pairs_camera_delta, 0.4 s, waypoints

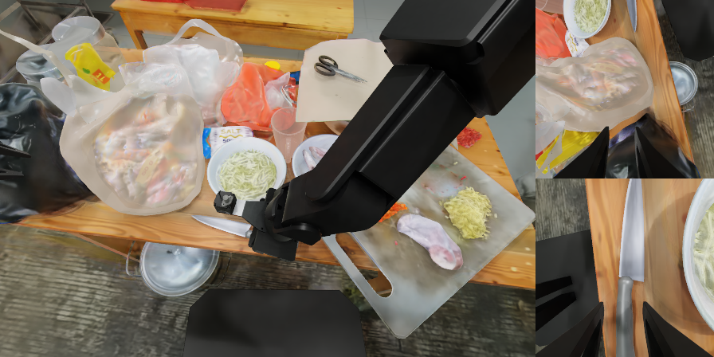R -12 103 440, -37 40 84, 22 -84 49, 37. L -325 -19 304, 42 15 90, -37 93 2, 24. Base. Camera 466, 0 -50 -87

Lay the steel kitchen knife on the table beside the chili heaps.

R: position x=+1 y=+5 z=+10 rotation rx=+0.0 ry=+0.5 rz=-0.2 grip=+1 | L: position x=+0 y=-1 z=+0 rotation rx=+0.5 ry=+0.1 rz=+0.1 grip=+1
